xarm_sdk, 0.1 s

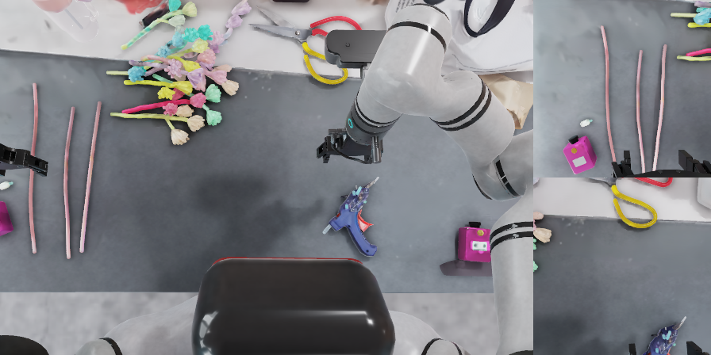R 273 -128 158, -12 0 -99, 1 -100 0, 64. L 249 406 167, -13 -1 -99, 0 -100 1, 64. Camera 143 3 854, 13 0 -99, 0 -100 0
right.set_servo_cartesian([273.0, -128.2, 157.6, -179.8, 6.8, 0.6])
right.set_gripper_position(850)
left.set_servo_cartesian([248.5, 406.0, 167.0, 179.4, 7.6, -0.3])
left.set_gripper_position(850)

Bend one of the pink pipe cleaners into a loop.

right.set_servo_cartesian([270.6, -124.8, 159.9, -179.9, 7.7, 0.1])
left.set_servo_cartesian([244.7, 408.5, 172.1, 179.8, 8.7, -0.2])
